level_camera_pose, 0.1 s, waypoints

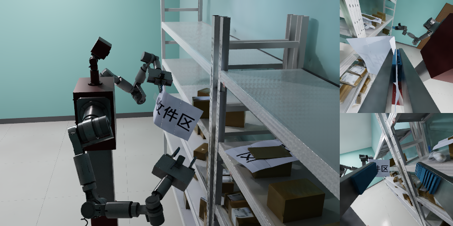R 66 689 1379, 42 -15 89, 86 37 -34, 69. L -46 583 1961, 13 36 -92, -94 -24 -22, 2. Base. Head 0 34. Camera 768, 0 34 94, 100 0 0
R516672595542485589586537466069 L488646740513536408406476478002 B500500500 E500500

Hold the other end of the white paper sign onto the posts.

R515674604531482593594518472070 L499646725513531406402491484000 B500500499 E500499
